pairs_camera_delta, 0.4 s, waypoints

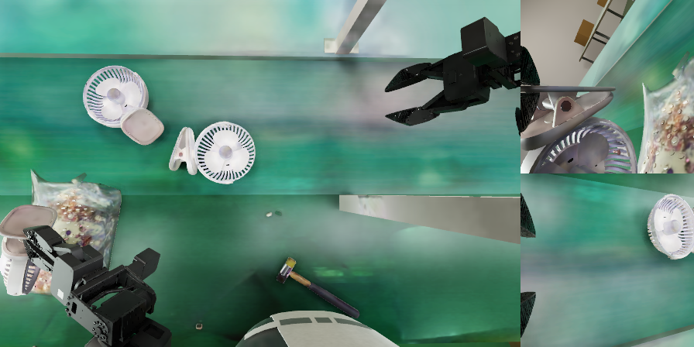R 267 -146 608, -57 9 81, 3 -99 13, 51. L -429 112 547, -85 -43 32, -34 89 30, 5. Camera 782, 3 -7 -100

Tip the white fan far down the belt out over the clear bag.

R: position x=+0 y=+0 z=+0 grip=+1 | L: position x=-13 y=-14 z=-44 rotation rx=-6.8 ry=+12.1 rz=+4.0 grip=-5
